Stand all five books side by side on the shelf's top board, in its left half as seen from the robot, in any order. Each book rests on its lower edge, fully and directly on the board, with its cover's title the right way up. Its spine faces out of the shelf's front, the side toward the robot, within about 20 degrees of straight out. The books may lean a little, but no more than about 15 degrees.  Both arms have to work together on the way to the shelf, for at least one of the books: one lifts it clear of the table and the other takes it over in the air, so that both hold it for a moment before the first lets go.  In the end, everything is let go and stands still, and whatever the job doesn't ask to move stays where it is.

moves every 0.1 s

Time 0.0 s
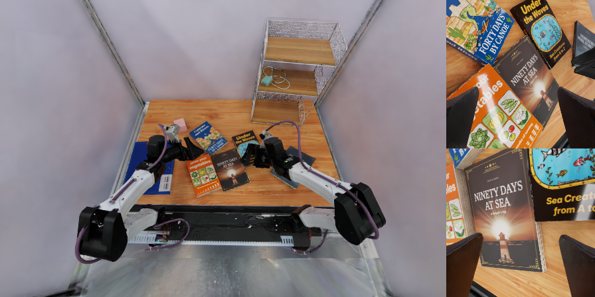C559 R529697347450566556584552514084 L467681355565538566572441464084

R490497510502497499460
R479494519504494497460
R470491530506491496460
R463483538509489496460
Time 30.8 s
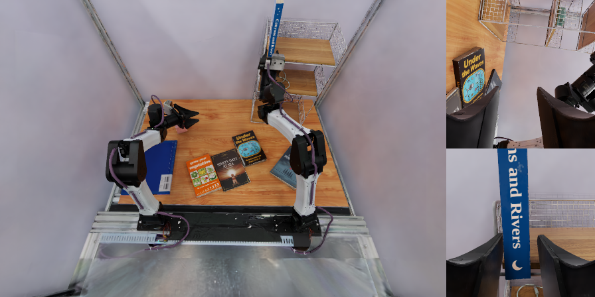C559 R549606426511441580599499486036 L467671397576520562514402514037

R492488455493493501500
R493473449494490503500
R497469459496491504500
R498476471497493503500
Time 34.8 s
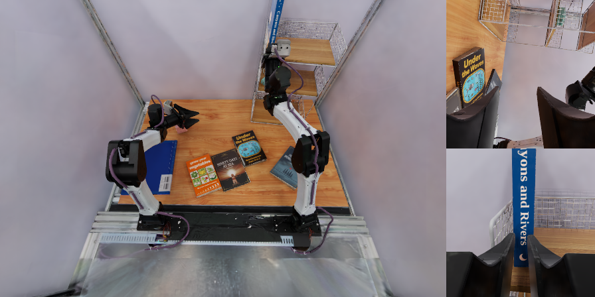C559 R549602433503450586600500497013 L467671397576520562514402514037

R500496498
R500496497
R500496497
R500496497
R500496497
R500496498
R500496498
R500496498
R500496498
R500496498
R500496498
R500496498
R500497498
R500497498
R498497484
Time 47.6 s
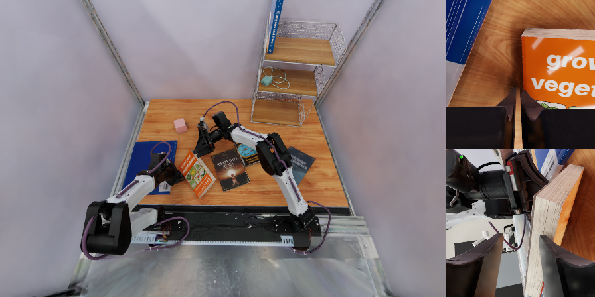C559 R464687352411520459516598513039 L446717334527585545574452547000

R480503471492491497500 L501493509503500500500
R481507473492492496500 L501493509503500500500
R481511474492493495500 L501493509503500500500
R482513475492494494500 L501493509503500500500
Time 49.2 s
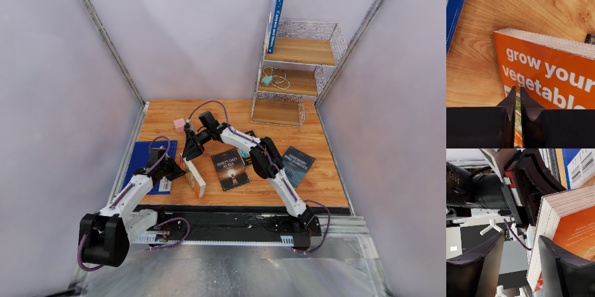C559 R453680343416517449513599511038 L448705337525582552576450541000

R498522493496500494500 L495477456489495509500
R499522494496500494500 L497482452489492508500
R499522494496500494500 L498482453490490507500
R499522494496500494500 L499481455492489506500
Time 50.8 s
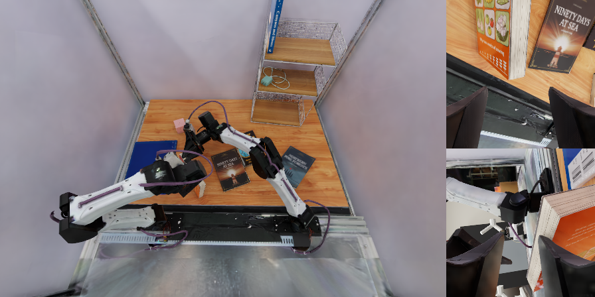C559 R453680343416517449513599511038 L470675313503586550575464556064

R499522494496500494500 L489505507499497514500
R499522494496500494500 L487506505499498514500
R499522494496500494500 L485507504499498515500
R499522494496500494500 L485507504499498515500
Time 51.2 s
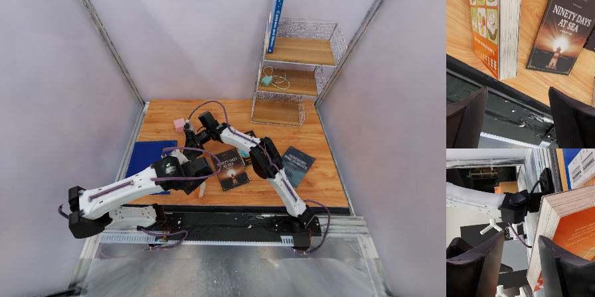C559 R453680343416517449513599511038 L473675315500587548576468557064

R499522494496500494500 L485507504499498515500
R499522494496500494500 L484507504499498515500
R499522494496500494500 L481506502500499513500
R499522494496500494500 L478504501500499512500
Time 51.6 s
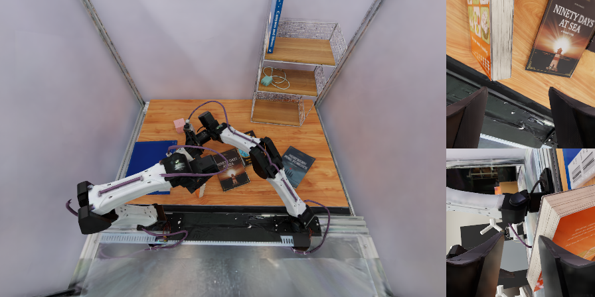C559 R453680343416517449513599511038 L476676316497588547576472558064

R499522494496500494500 L476504500501499511500
R499522494496500494500 L476503500501499511500
R499522494496500494500 L476503500501499511500
R499522494496500494500 L476503500501499511500
R499522494496500494500 L478503500500499510500
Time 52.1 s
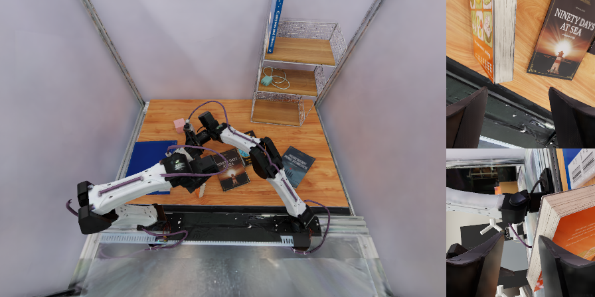C559 R453680343416517449513599511038 L474676316494588548577474558064

R499522494496500494500 L482503499500499508500
R499522494496500494500 L487503499499499506500
R499522494496500494500 L492503499499500504500
R499522494496500494500 L496502499
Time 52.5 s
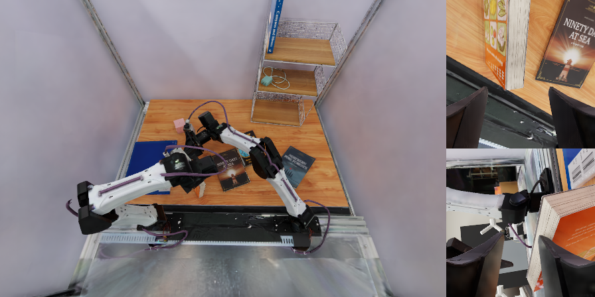C559 R453680343416517449513599511038 L470676316488587548578478559064

R499522494496500494500 L499502499
R499522494496500494500 L501502499
R499522494496500494500 L501502499
R499522494496500494500 L501502499
R499522494496500494500 L501502499
R499522494496500494500 L501502499
R499522494496500494500 L501502499
R499522494496500494500 L501502499
R499522494496500494500
R499522494496500494500
R499522494496500494500
R499522494496500494500
R499522494496500494500
R493521490496500494500 L498504497497502506500
R488520487496500494500 L495507495494505511500
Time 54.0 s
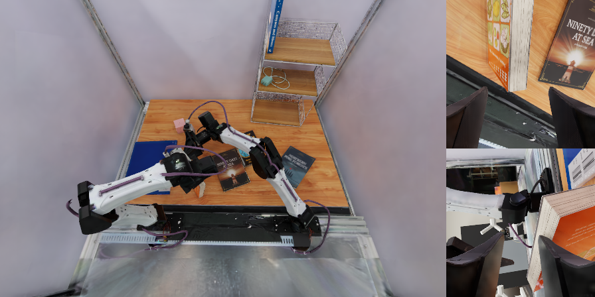C559 R453680343416517448513599510038 L469677316487587548578479559064

R485519485496500494500 L493512497492506515500
R485519486497501494500 L492514499492506515500
R489520490497501494500 L492517503494504511500
R494520496497502494500 L491521507496502508500
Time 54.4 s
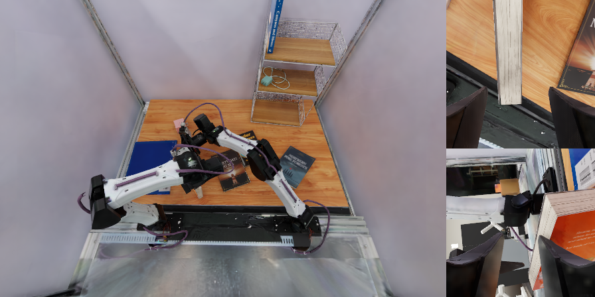C559 R448680338417517447513599510038 L467683316476587542583497555064

R498520500497502495500 L491527508497501504500
R500520502497503495500 L493532510
R500520502497502495500 L498528511
R500520502498502495500 L502523511
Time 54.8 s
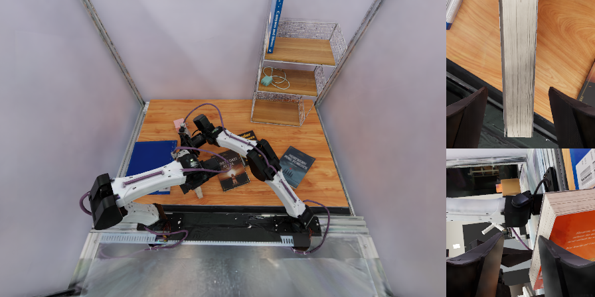C559 R448680338417517447514599509038 L463692318471587539583503555064

R501519502498502495500 L506512509502500497500
R501518502498502496500 L507506507502500497500
R501518501498502496500 L506502505
R501518501498502496500 L503501504
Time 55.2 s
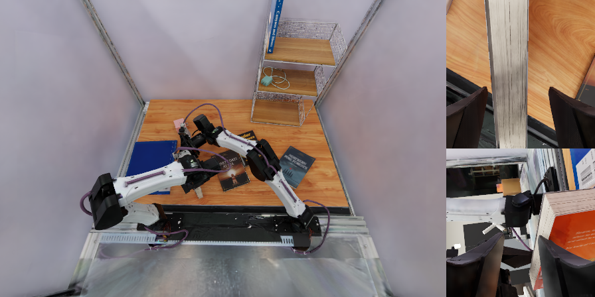C559 R448680338417516446514599509037 L464694319473588540584501555064

R501518501498502496500 L502501503501500499460
R501518502499502496500 L501501502500500500460
R501518501499502496500 L500501502500499500460
R501518501499502496500 L501500502501499499474
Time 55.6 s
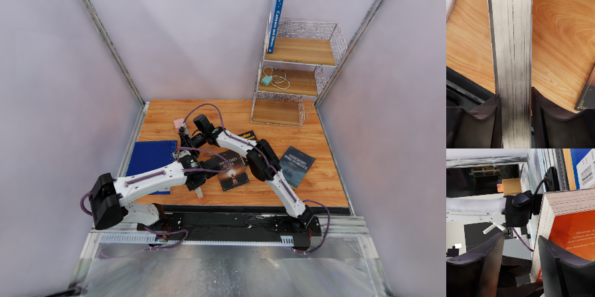C559 R448680338417516446514599508037 L463694318472588539584503554022

R501518501499502496500 L503500503501499498478
R501518502499502496500 L503500503501499498480
R501518501499502496500 L503500503501499498480
R501518501499502496500 L503500503501499498480
R505513503499502496500 L503500503
R508508505499502496500 L503500503
R515498509499502496500 L504498503
R522488513499502496500 L504496503
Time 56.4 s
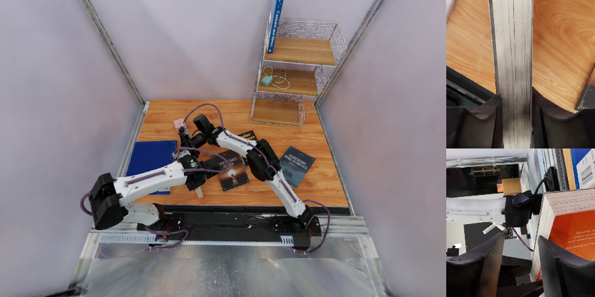C559 R448680338417516446514599508037 L463694318472588539584503554021

R532481514499502496500 L505487500502499497490
R541475516499502497500 L507477498502499496490
R550471516501504499500 L509467498503500494490
R554467515503507501500 L513458499505501491490
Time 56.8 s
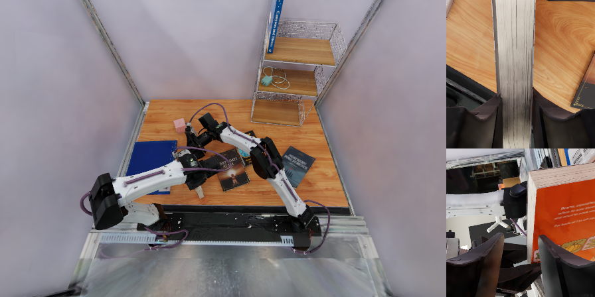C559 R457682341418520447522598503038 L465692319474588539584500554021

R555462509507511505520 L514458505507505487490
R552452504512515510520 L512462509508508484490
R548446504517519515515 L513467515509512480490
R543445509520522518500 L517470522510515477490
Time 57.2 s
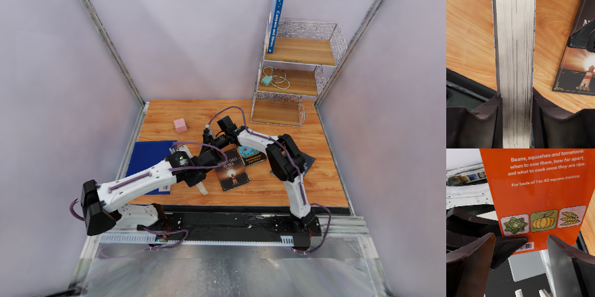C559 R475681339412523459526597499057 L468684321489589545586486550021

R541448514521524518500 L521474526511517475490
R541452516521525517500 L524477526511519476490
R541453516520525516500 L528476526512520474490
R542453514520525516500 L532473527514521473490
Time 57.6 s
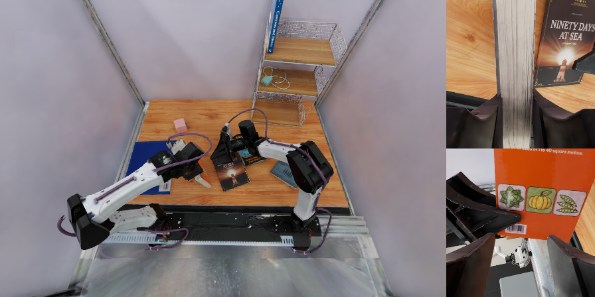C559 R488678339403520483519598504058 L470683328510587549586468539021

R543453513520525516500 L535469528515521471490
R545455512520525515500 L537465529516522469490
R546456511520525514500 L540461530517522468490
R546457510520526513500 L540458530519523467490
